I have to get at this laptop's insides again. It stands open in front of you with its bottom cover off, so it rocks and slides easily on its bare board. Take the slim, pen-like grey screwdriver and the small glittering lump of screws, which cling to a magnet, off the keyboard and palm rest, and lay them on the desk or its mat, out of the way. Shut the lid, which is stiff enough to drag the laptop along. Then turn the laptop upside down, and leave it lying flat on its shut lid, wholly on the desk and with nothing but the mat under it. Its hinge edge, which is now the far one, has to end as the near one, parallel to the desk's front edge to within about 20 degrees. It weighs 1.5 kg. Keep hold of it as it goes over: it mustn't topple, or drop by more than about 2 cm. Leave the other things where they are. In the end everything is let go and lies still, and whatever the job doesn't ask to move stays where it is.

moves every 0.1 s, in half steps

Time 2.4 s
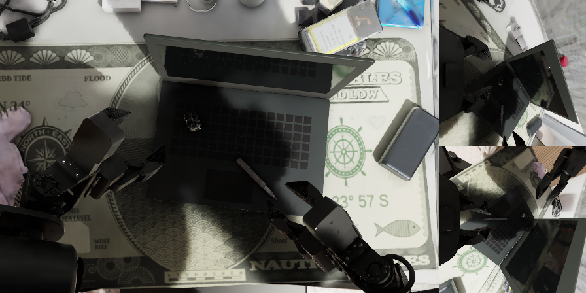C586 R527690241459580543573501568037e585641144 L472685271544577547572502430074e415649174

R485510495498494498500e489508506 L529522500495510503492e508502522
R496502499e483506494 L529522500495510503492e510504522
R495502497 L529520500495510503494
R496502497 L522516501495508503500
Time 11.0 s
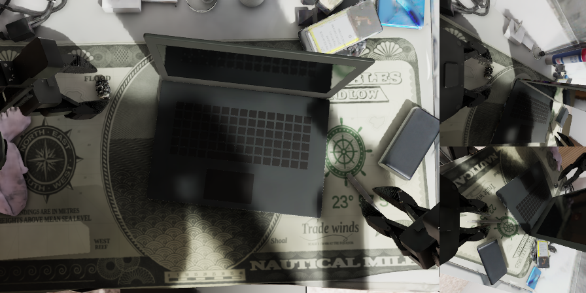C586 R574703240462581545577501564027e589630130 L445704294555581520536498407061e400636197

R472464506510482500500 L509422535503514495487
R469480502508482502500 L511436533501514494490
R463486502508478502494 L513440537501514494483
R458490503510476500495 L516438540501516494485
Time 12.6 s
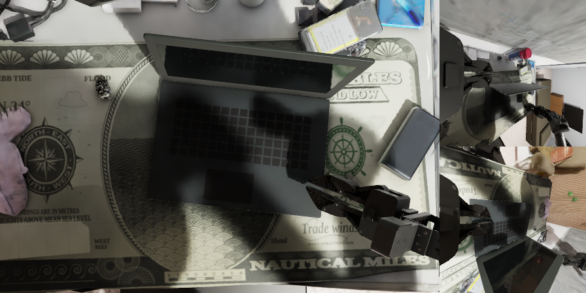C586 R543692246433567533523477595007e602629142 L463657319572569494494497400000e415610236

R458496507510478502500 L570494490
R448504505506484499496 L574494489
R439512508504490499500 L574496489
R431510506502492502500 L574496489
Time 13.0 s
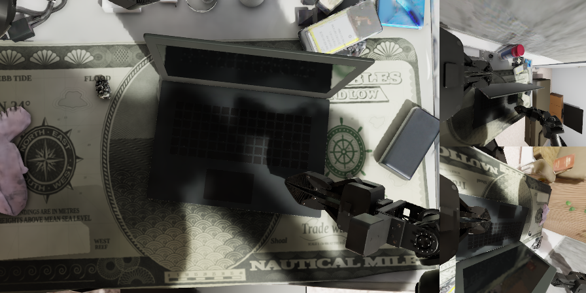C586 R531694247430565528511472595000e601633148 L480655317572569494494497400000e418613236

R429514508 L570498488e512504502
R427518507 L570500488e514504503
R425518507 L566502487
R448510503 L547500491
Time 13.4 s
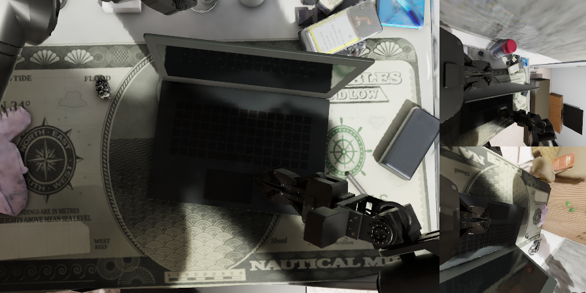C586 R518697249429565527510472595000e595639153 L493655315572569494494498400000e422614237

R448510503 L547502491
R439516508 L555504493
R429516506 L566502487
R448510503 L547502491
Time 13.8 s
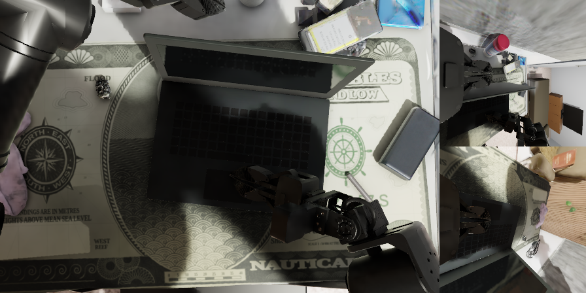C586 R507701250429565527511472595000e590643156 L504656313572569494494497400000e427615238

R475504501 L539502492
R494500501 L536502495
L536502493
L528502496e505494505
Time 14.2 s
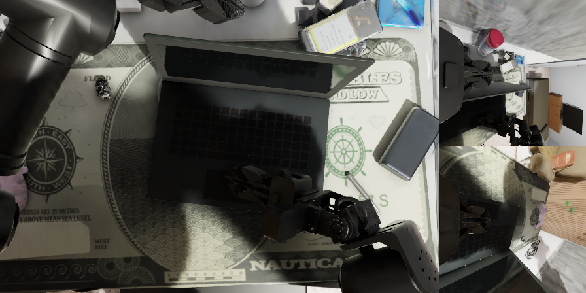C586 R505701250429565527510472595000e588644156 L511656312572569493494497400000e431616238

L521500498e499492504
L515500499
L513500499
L513500499
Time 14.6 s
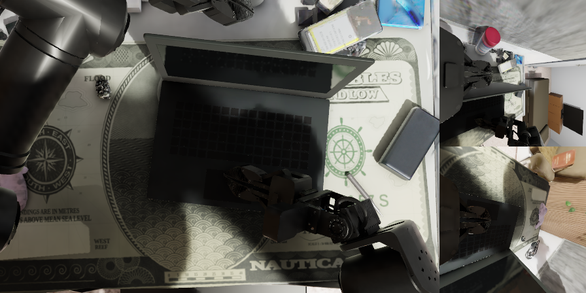C586 R505701250429565527510472595000e588644156 L514656312572569494493497400000e431615239

L513500499
L513500499
L511500498
L506500499e493490505
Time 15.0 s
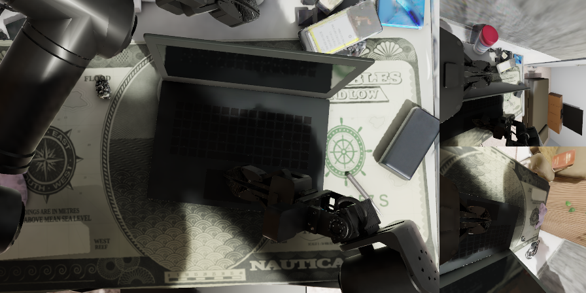C586 R505701250429565527510472595000e588644156 L517656311572569493493497400000e432615239

Le491490504
L495500503
hold
hold
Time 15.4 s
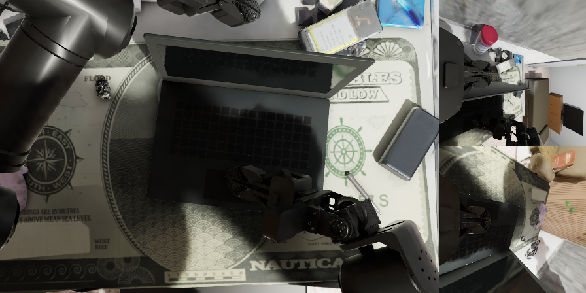C586 R505701250429565527510472595000e588644156 L516656311572569494493498400000e431613239

hold
hold
R500512500 L500500498
R500524502 L499502494
R500530500 L500504492
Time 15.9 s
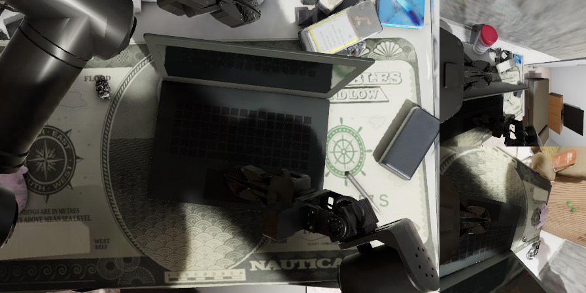C586 R505704250429565527510472595000e588644157 L516656311572569494493498400000e430614239

R498530500 L498506491
R498518500 L495502464
R502512498 L493500437496498499500
R504508499 L495500427
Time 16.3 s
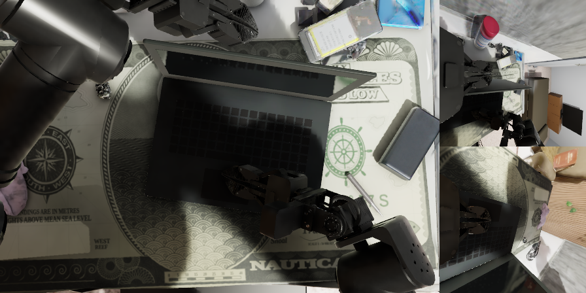C586 R504706251428564527510471595000e588645157 L515656302572569494495496400000e425618235

R504508499 L492502429496498499500
R504506499 L493506425492498498500
R504504499 L493510425490498498500
R504504499 L495514425490498498500
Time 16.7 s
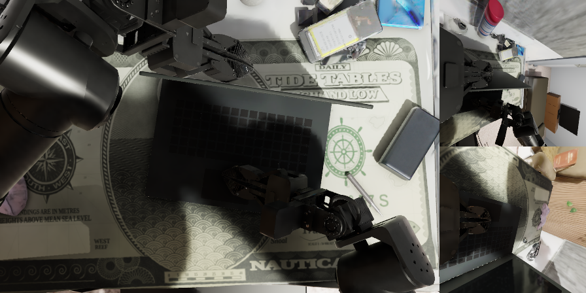C586 R504706251428564527510471595000e588644157 L513658289572569493498492400000e418624229

R502504498 L496518423490498498500
R502504498 L495520425490498498500
R528486496502500498500 L499516449494500499500
R551470490504496499500 L500510471
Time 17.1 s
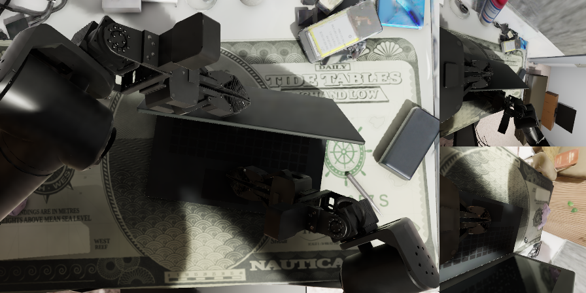C586 R508705250429565527510471595000e590643156 L513661278573568491499487401000e415629223

R560456488506494499500 L498508481496500499500
R534472493506496499500 L499506485
R538484494510492500500 L501506486
R557484494514486501500 L499506484
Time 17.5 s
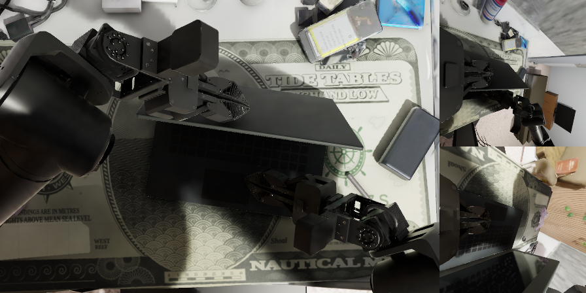C586 R517700248427563527504464593000e597638154 L512661276573567490499486401000e414629221

R578488498515486497500 L500508482496500499500
R549492500511490498500 L501506486
R547492498511490498500 L501506486
R558486496515484499500 L499506484
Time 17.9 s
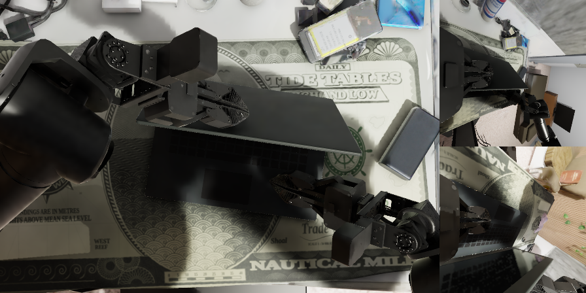C586 R526698248426562526496457590000e605633155 L512662274573567490500486401000e413630220

R576490500517484495500 L498508481496500499500
R551494501513490499500 L499506485
R549494498511490498500 L500510482
R560488496515484499500 L499512475498498502500
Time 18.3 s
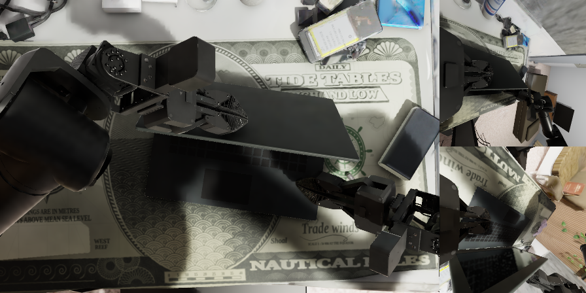C586 R538697247424560525486448584000e611627157 L512663272574567490500485401000e413631218

R575488502517484497500 L498516469
R550492504513490499500 L501510478
R548490504513490499500 L496520469
R559486500516484499500 L495532456496500499500
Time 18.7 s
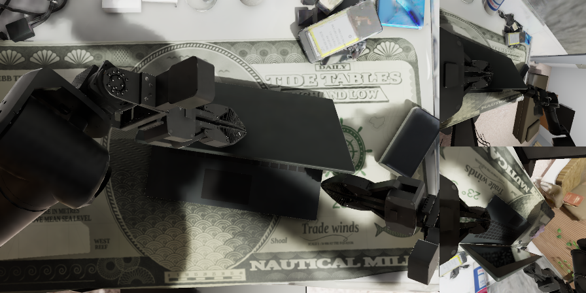C586 R552695246422558523476439576000e616623162 L511667266573567490501484401000e411634214

R576488506519484496500 L495540446
R547490508513490499500 L497526465
R529492516513488499514 L498532463
R525494518519482498508 L495546456
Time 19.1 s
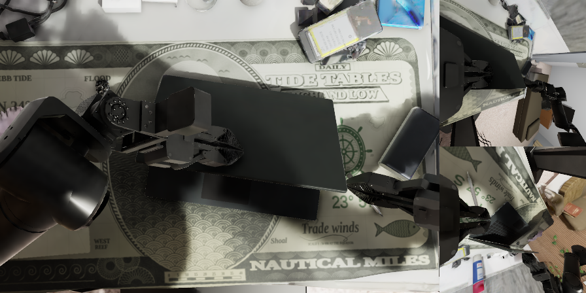C586 R562694247421558520467432565004e617623169 L511673258574567490501483401000e408637207

R530494525519484498506 L495554448
R514494532518484500509 L496558452
R502498539520480500509 L495564454
R497496542520482500507 L495564458
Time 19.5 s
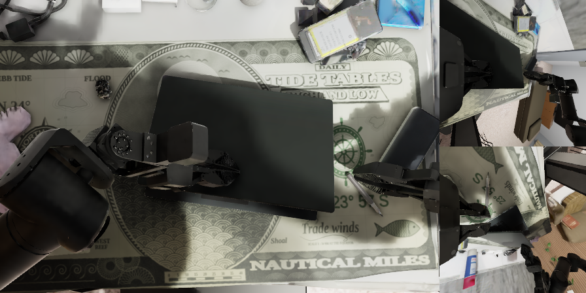C586 R565696252419557517458425551013e614626181 L510684250574566489501483401000e406639198

R498492549522484501513e488502565 L495568464
R498492549522482501511e495490564 L496572469
R500494537519480498508 L494566472
R497494542523478499514 L495560476
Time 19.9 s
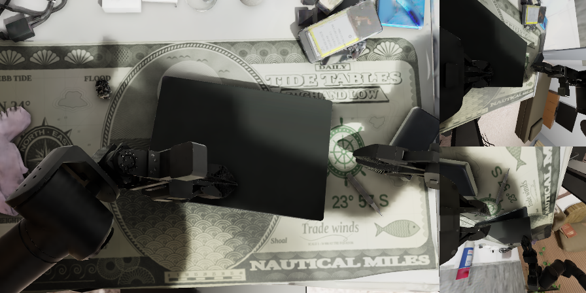C586 R566696260418555515452419534025e612625193 L510697245574566489501483401000e405641192

R494498548527474498512 L495558485
R492496556531470496518e508460561 L497552487
R496500550530468494513e506456560 L498542489
R499504516513478495509 L499524494
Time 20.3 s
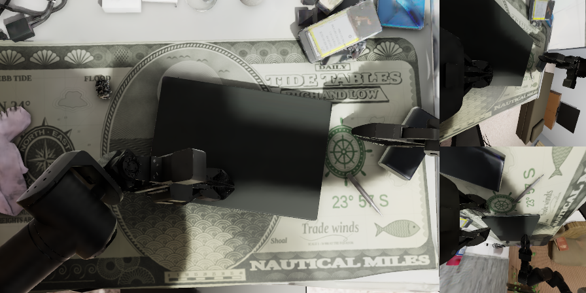C586 R566696270417554511446416507043e613619203 L509705244574566489501483402000e405642190

R496500499500492498500 L499510494
L481486504502502500500
L462464515504504501500
L461458522
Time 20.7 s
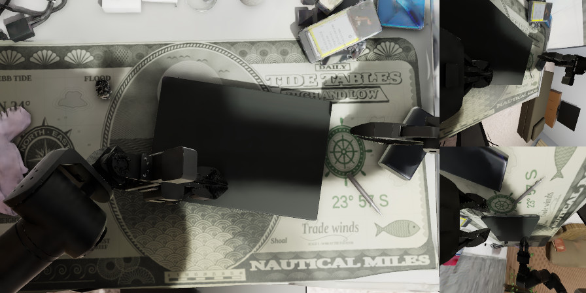C586 R566696270417555509446416506045e612619204 L505701245574567488499484401000e402640190

L465470521515510497514e475486493
L465482513524518495507e470482486
L463496509528520496507
Re508488502 L461502508529522496500
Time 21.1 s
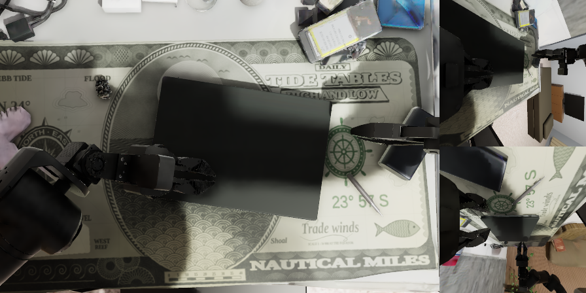C586 R565696270417554509446416506045e613618204 L499696248575565491485503401007e397636189

Re507486504 L462504504530522494505
R504504499 L462506506530522494505
L461508508529522496508
R498498502 L463506509529522496506
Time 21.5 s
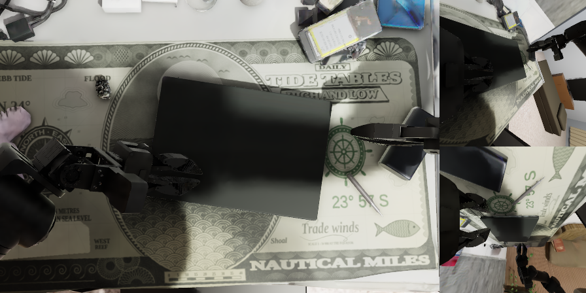C586 R566696270417555509445416506045e613617205 L492696249577563492469526409013e392632188

L465504509529522496508
L463504511529522496505
L463504511530522494507
L463504511530522494505
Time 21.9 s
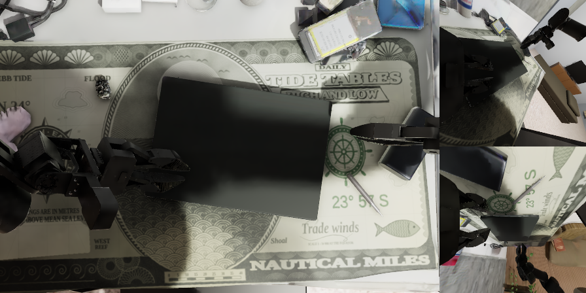C586 R565696270417555509446416506045e613617205 L486696251579561493456548424021e390630190

Re507486504 L465504509529522496508
Re507486504 L465504511529522496506
R503504496 L465502511530522494508
L467502513530520494505
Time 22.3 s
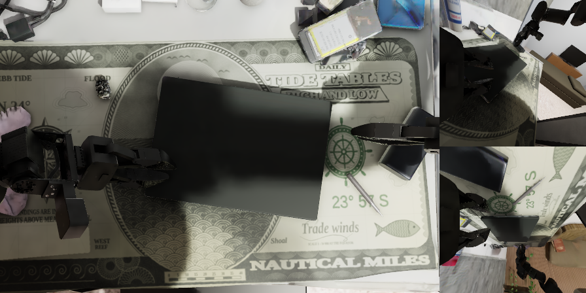C586 R566696270417555509445417506045e614615205 L480696252580560492448563442028e390629193

L468500514530520494507
L468498514532522492505
L467496513532522492508
L468496516530520494506
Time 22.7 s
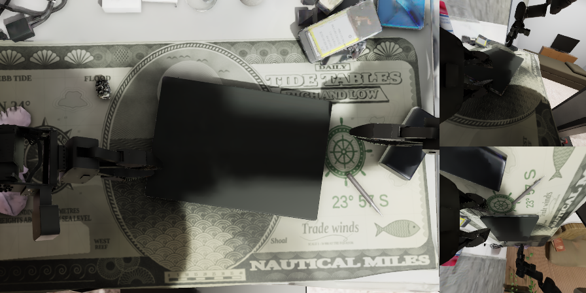C586 R565696270417555509446416507045e614615205 L472697253582557492443577472036e392629198

L483494515517510497500
L485492513515510495505
L482498506520516494505
Re506488501 L481496510517512495500
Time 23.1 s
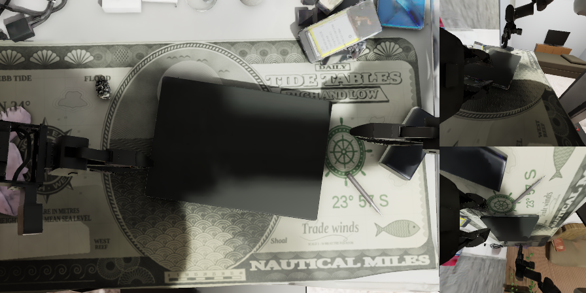C586 R565696270417554509446416506045e614615205 L468696255583556492444582488041e393628201

Re505488503 L492492509511506498500e486480509
R503502496 L495494505509506498500e480474508
L488502498510510500500
L486504497510510500500
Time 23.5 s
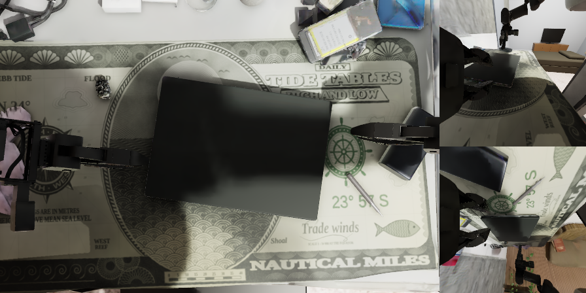C586 R566696270417555509445416506045e615614206 L467696256583555491445583497042e391625202

L490500500511508498500
L489500502511508498500
L492500500509508498500e486478507
L496500499504504499500e488482508
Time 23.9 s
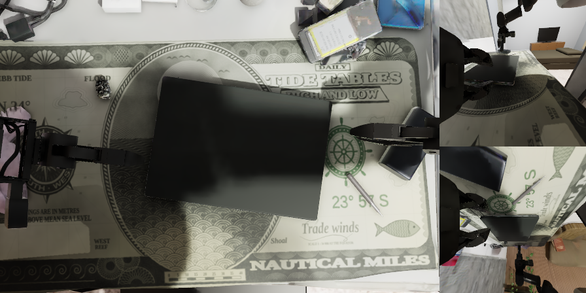C586 R565696270417555509446416507045e615614206 L465695257584554491447584506042e389622203

L497504495
L501502496
hold
hold
R484516501500502500500 L506518501
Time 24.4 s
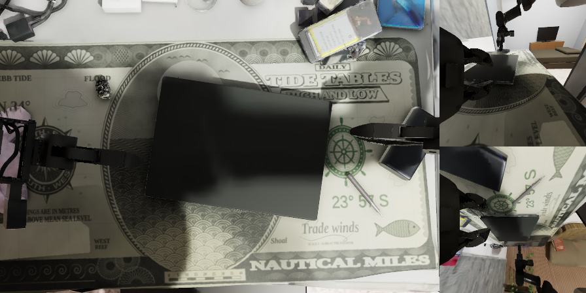C586 R565697270417555510445417507045e615614206 L465696256584554491446584506042e389622204

R469528502 L511532504500504500500
R462528496500502502500 L512534502
R470522498 L511524504
R478518497500504502500 L507522504500502502500
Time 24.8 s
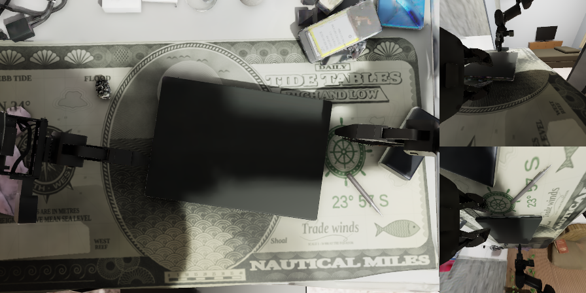C586 R560702270417555511445417507045e613617205 L467701257584554489447584507042e392624206

R480514498 L505518503
R484514497 L505512503
R488508499 L502510500
R494508499 L502510500e500492510
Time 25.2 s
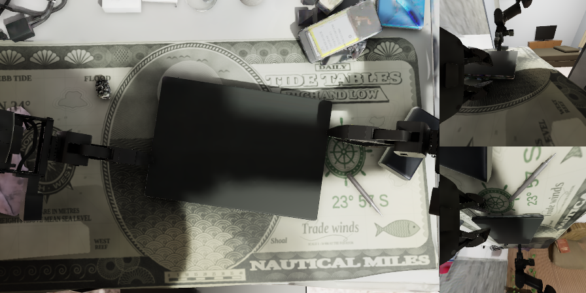C586 R557704270417554512446416508045e612619205 L468704257583554489446584507042e394625208

R498512500 L500512500e500492510
R498514498 L495514497
R496514497 L496514499
R498512500 L500512502
